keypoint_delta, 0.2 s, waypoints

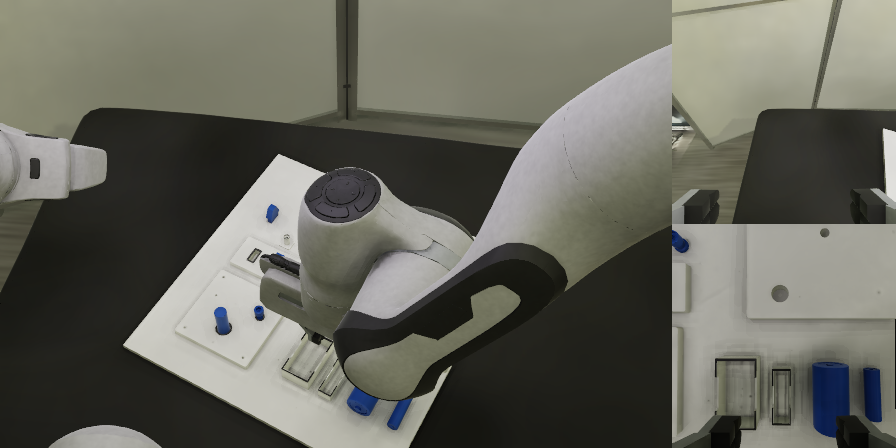R 7 867 489, 0 100 1, 88 0 -48, 53. L -359 746 677, 7 71 70, 100 0 -9, 75. Camera 955, 0 79 61, 100 0 0

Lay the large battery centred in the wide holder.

R524500484495500499503499496 L500500500505500500496500501
